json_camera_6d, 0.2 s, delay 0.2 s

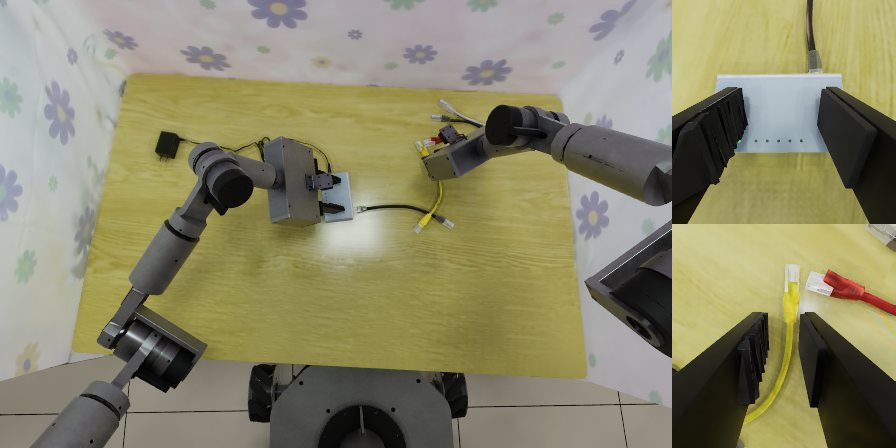R 204 -134 806, -28 -3 96, 85 -48 23, 22. L -5 -58 783, 59 10 80, 12 97 -21, 50. Camera 794, 1 -22 -98
{"right": {"position": [0.204, -0.134, 0.806], "rotation": [-0.457, -0.875, -0.162, 0.845, -0.483, 0.227], "gripper": 0.022}, "left": {"position": [-0.005, -0.058, 0.783], "rotation": [0.798, -0.224, -0.560, 0.121, 0.969, -0.214], "gripper": 0.050}}

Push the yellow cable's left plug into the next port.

{"right": {"position": [0.206, -0.131, 0.813], "rotation": [-0.491, -0.855, -0.169, 0.832, -0.518, 0.201], "gripper": 0.020}, "left": {"position": [-0.005, -0.058, 0.783], "rotation": [0.799, -0.223, -0.558, 0.121, 0.969, -0.215], "gripper": 0.048}}
